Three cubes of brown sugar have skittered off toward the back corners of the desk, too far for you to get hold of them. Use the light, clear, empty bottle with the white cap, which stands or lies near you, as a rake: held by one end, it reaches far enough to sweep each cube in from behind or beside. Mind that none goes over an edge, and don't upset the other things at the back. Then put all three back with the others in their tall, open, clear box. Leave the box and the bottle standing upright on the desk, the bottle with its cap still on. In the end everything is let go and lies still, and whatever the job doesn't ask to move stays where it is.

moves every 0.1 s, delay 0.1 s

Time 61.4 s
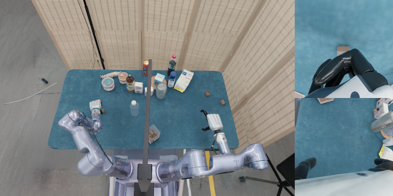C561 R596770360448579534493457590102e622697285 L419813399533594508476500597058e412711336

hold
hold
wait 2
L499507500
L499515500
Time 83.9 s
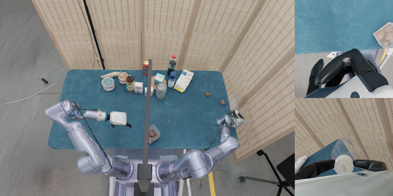C561 R671801389518512598585549478032e608734306 L465777351504597476600495495096e414678333

hold
R500509500
R500517499
R499517500
R500512501
R493506502500501500490
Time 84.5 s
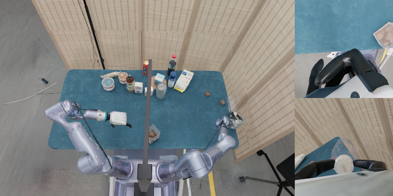C561 R671807389519512598584549478032e605736308 L465777351504597476600495495096e414678333

R486503502500501502490
R487501504500493499490
R495501502499487495490
R499500499499483493490
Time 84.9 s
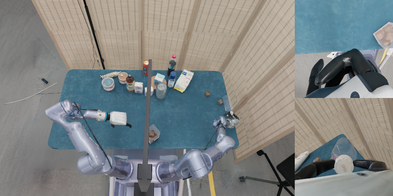C561 R665808391513511599586549483032e605737307 L465777351504597476600495495096e414678333

R496499503500481494490
R496500502500482496490
R495500502500482496490
R492500500500481497490
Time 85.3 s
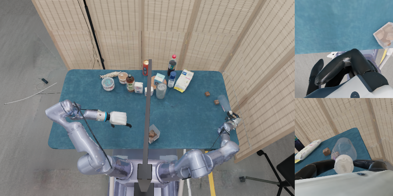C561 R663808392488511599590542506032e608737300 L465777351504597476600495495096e414678333

R488500498500481498490
R483500494500482500490
R479500491499482501490
R477500488499482501490
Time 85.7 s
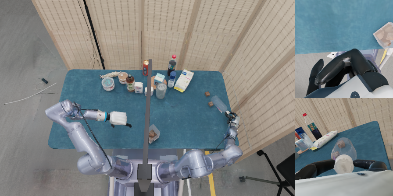C561 R658808392465511593587541528032e611737295 L465777351504597476600495495096e414678333

R477501486499482502490
R477501482498484502490
R477500480497485502490
R476501475497488503490
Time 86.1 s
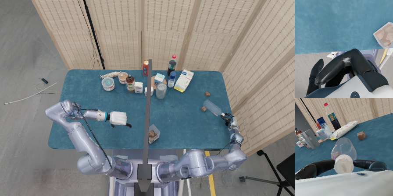C561 R647808386441511580575544550032e614734289 L465777351504597476600495495096e414678333

R476501473497490503490
R487502481497494502490
R490501481497498501490
R486500478497499502490
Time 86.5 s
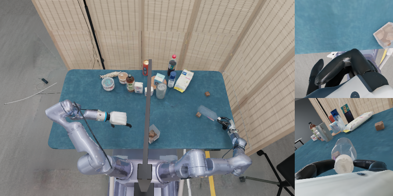C561 R638808378431511572567549556032e616730282 L465777351504597476600495495096e414678333

R487502477497500502490
R497497488
R502492497
R506480501
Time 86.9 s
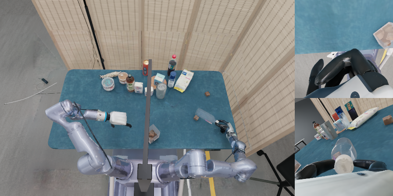C561 R634807372430511571565552556032e618726276 L465777351504597476600495495096e414678333

R505472502
R505482501
R503497498
R500502498
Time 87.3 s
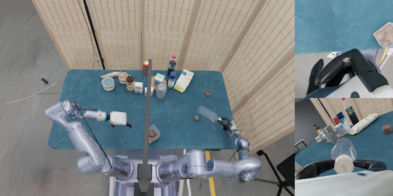C561 R636799373431512571565551555032e620718276 L465777351504597476600495495096e414678333

hold
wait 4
R496496509500502500490
R492492518500504500490
R490492530500506500490
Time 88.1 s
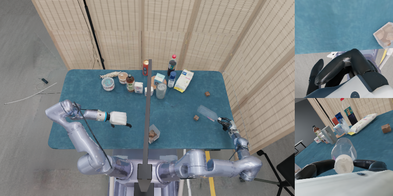C561 R635798375432512573567552553032e621717278 L465777351504597476600495495096e414678333

R494497534500509500490
R495499526500507499490
R499500525499511500490
R505501529499516501490
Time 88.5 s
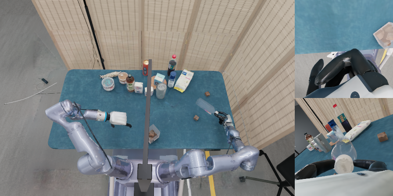C561 R632797387442511581572553545032e620714289 L465777351504597476600495495096e414678333

R504500529500517501490
R507501523499518501490
R508502519499518501490
R508501518500519501490
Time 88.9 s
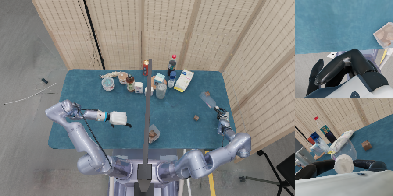C561 R634797396461511591579554527032e618712302 L465777351504597476600495495096e414678333

R509503514499519501490
R509502513499518501490
R509502512499518501490
R508502512500517502490
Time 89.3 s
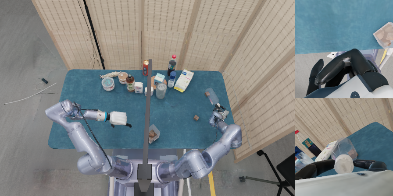C561 R639798403490512599583556502032e611715314 L465777351504597476600495495096e414678333

R504501508500510501490
R504501506500507501490
R506501506500508501490
R504501506500507501490
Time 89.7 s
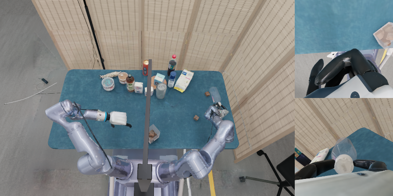C561 R642799405504512599582557490032e605718320 L465777351504597476600495495096e414678333

R502501505500505501490
R503502504500504500490
R503503504500503500490
R502504504500503500490
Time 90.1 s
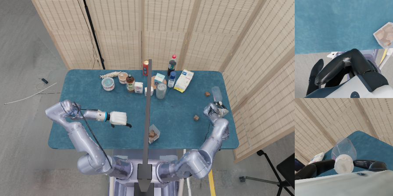C561 R644800407512512598580557483032e601721324 L465777351504597476600495495096e414678333

R502502504
R499501503
hold
R498499501
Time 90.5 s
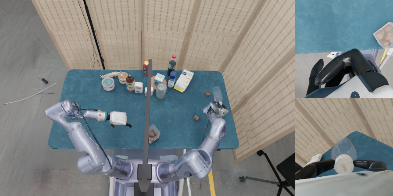C561 R645801408515513598580557480032e598723325 L465777351504597476600495495096e414678333

R498499501
hold
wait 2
R500508501
R499517500
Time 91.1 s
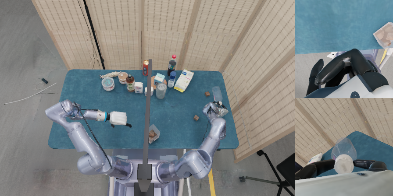C561 R645801408515512598580557480032e598723326 L465777351504597476600495495096e414678333

R496519500500500501490
R497514501
R492508501501501502490
R484505501501501504490
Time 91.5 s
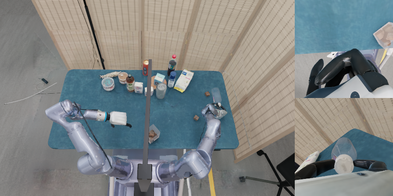C561 R644807408516512598579558480032e594728327 L465777351504597476600495495096e414678333

R482502502500498503490
R485500502500496500490
R491501501500491496490
R495502501499487492490
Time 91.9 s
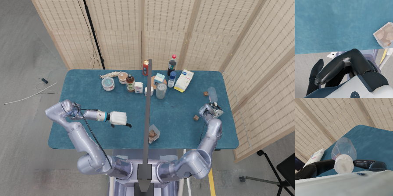C561 R637808410511511599579559484032e595727326 L465777351504597476600495495096e414678333

R498501501499485491490
R496501502500484492490
R496501502501483494490
R495502502500483494490
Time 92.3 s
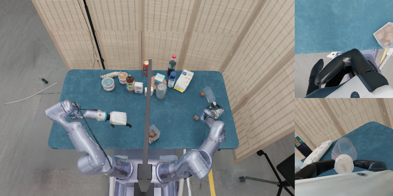C561 R636807411491511599587550502032e599727322 L465777351504597476600495495096e414678333

R495502501500483495490
R493502501501483496490
R494502500501483496490
R493503500500482497490
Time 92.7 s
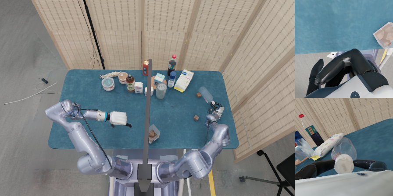C561 R634807412468510594587544524032e603728317 L465777351504597476600495495096e414678333

R492503499500482498490
R491503498500482499490
R485504491499483500490
R480504485498484501490
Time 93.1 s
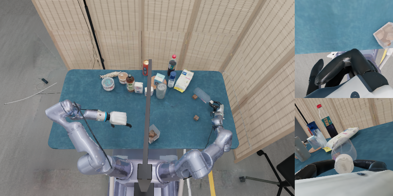C561 R630807412446510583579541546032e606732311 L465777351504597476600495495096e414678333

R478502483498484502490
R480501483498484502490
R482501481498485503490
R481501479498486504490
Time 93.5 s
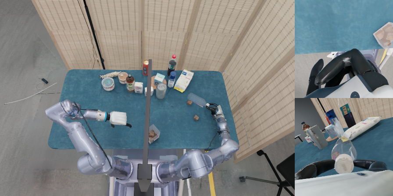C561 R623808407429512570567543561032e608736302 L465777351504597476600495495096e414678333

R482501476497488504490
R484501477497491503490
R491500484498494501490
R497497494499497500490
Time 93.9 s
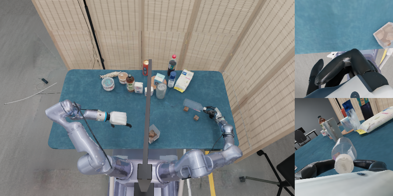C561 R615808398417511555553548570032e610737296 L465777351504597476600495495096e414678333

R500492500
R501481503
R503472504
R504483501
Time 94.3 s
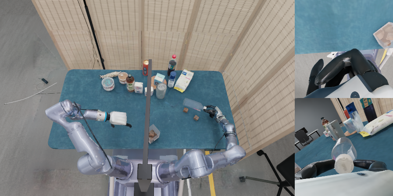C561 R615803398416510554552548571032e612734295 L465777351504597476600495495096e414678333

R501498498
R498503497
R499501498
hold
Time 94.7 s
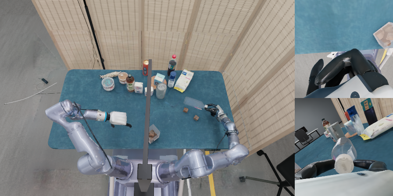C561 R616799398416511554552548571032e615729295 L465777351504597476600495495096e414678333

hold
hold
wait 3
R500491501499498496490
R501481501499496491490
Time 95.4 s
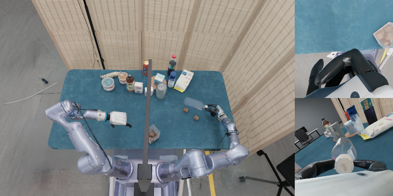C561 R616798398416512553552548571032e615727295 L465777351504597476600495495096e414678333

R504477504499493485490
R504481504498492483490
R504483505498491483490
R505485505498491483490
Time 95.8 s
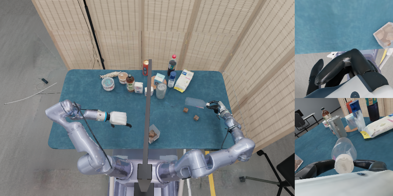C561 R617791399416527547554541574032e619715297 L465777351504597476600495495096e414678333

R506487506498492483490
R506488506499491482490
R507489506499491483490
R507490507498492483490
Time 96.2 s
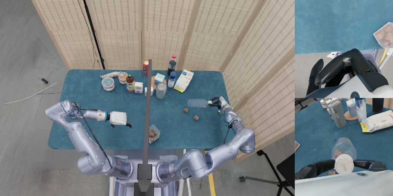C561 R620786400420549535553529579032e617702304 L465777351504597476600495495096e414678333

R506490508498492483490
R506490508499492483490
R507493507499492484490
R506493507498492484490
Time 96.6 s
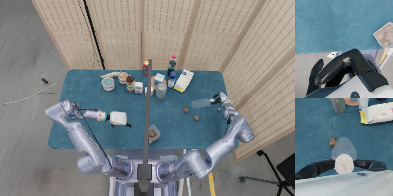C561 R623782403433570524549518585032e610690314 L465777351504597476600495495096e414678333

R506493507498492484490
R506493508499492484490
R506495507499492484490
R504496507499492484490
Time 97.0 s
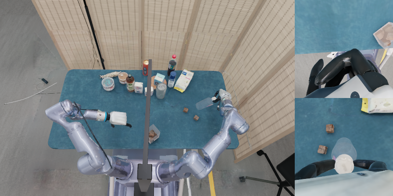C561 R626780405448584515542510590032e604685320 L465777351504597476600495495097e414678333

R503497507499493484490
R503497507499493485490
R504497507499492485490
R505498507499492484490
